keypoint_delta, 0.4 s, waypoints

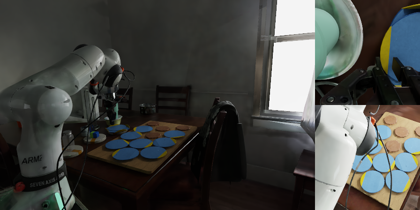R -333 390 1276, -1 100 1, 54 1 -84, 25. Camera 437, -1 21 98, 100 4 0

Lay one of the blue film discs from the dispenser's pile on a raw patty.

R499511510515502478509495486
